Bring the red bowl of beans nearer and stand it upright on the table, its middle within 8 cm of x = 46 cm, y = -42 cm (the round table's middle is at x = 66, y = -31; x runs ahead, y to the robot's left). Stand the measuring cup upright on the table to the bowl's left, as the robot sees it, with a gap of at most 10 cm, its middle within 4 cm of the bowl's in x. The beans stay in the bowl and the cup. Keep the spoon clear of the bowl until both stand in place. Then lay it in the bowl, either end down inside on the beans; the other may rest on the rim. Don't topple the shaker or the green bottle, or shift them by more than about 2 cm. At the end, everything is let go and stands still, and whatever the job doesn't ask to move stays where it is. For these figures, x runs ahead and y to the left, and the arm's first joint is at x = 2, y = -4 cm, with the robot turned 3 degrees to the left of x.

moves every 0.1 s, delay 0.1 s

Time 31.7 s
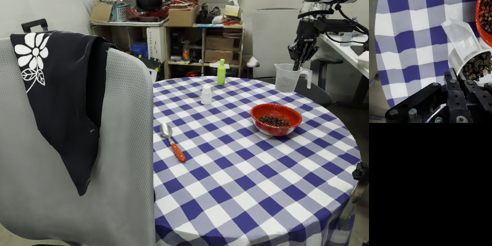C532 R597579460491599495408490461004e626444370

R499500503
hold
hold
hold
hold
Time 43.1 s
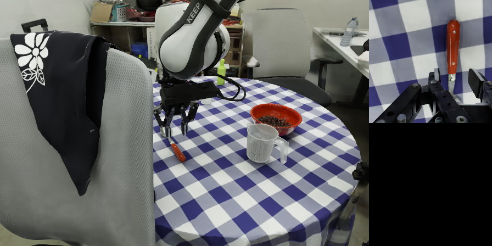C532 R490605399500600498406499465042e567466348

R495504499502496499500
R496504498502496499500
R496503498502497499500
R496503497502497499500
R497503498
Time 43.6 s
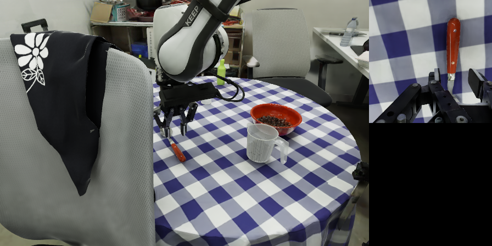C532 R489605399500600499407500463042e566467347

R498502499
hold
hold
hold
hold
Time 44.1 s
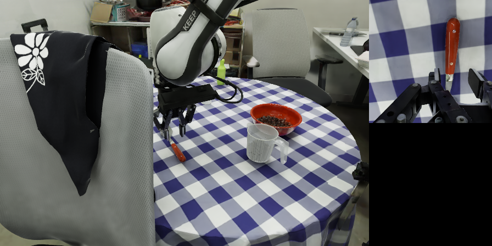C532 R489606399501600501408501461042e565468346

hold
hold
R500505500
R499510500
R499516501
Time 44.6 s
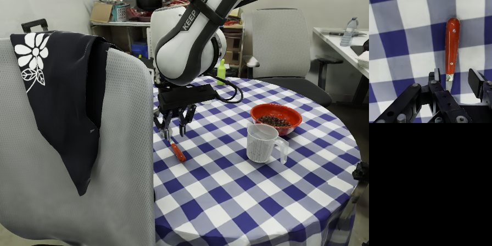C532 R489606399501600500408501462042e565469346

R498518501
R497518502
R497516502
R496512502
R496510502
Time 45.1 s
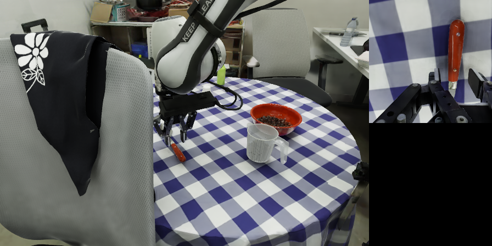C532 R489612398502600500408502462042e564473347

R496510502
R496510502
R496509502
R496507502
R496504502
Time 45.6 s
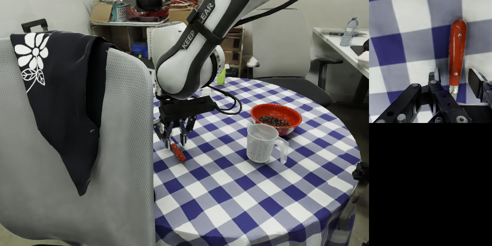C532 R489615399502600500408502462042e564476347

R497502502
R497501502
R497501502
R498501501
R499502500500501501460
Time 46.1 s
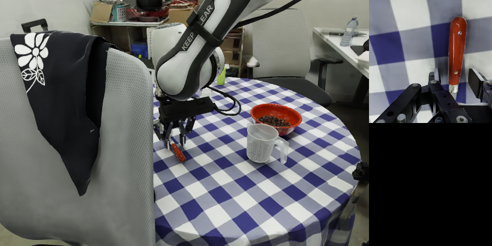C532 R489615399501600500408501462042e564476347

R499501499500501501460
R499501499500501501461
R499500499500500500471
R500499498499500500480
R500499498499500500484
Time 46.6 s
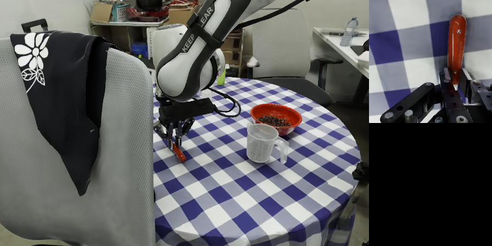C532 R488616399500600500408500462017e564477347

R501499499499500500484
R501499499500500500484
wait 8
R501493499
R501486499
R503472500
R505459500
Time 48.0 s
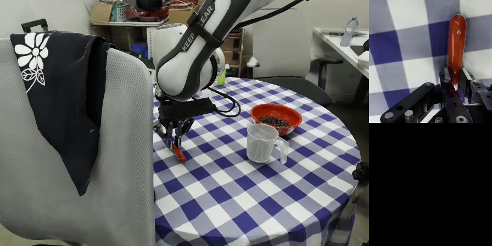C532 R488615399500600500407500462016e564475347

R514445500
R524437500
R534440501
R542446501
R540459499
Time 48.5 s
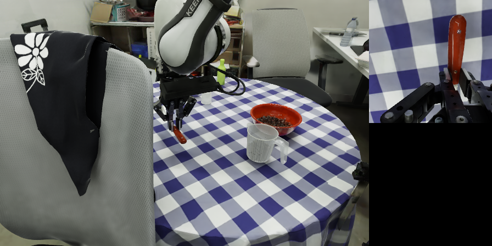C532 R490599401498600501408499462016e567462346

R535470498
R524482496
R515489496
R508494498
R504495500
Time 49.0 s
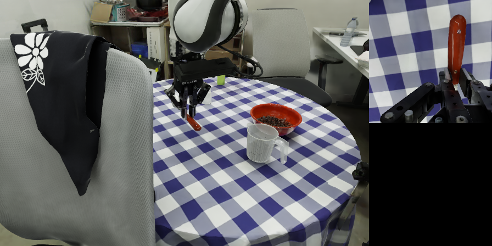C532 R499590401500600500407500462016e572451346

R502496501
R502495501
R502495501
R502496501
R502497502
